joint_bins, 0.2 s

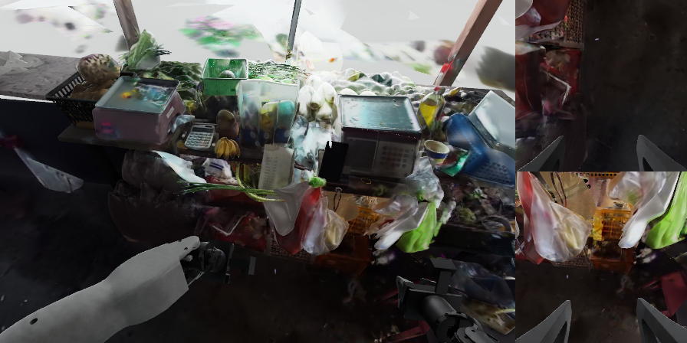R joints 28 -8 -4 129 -7 -49 3, 433 -257 61, 80 5 -60, 6 -100 0, 52. L joints 3 51 -37 -114 -31 38 52, 442 210 -41, 35 -16 -92, -94 -3 -35, 55. Torso joints -88. Base. Head 10 47. Camera 145 70 685, 68 11 -73, 17 -98 1

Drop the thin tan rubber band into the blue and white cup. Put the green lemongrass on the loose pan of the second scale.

128 128 128 128 128 128 128 146 128 128 128 128 128 128 128 156 128 136 129 128 128 128
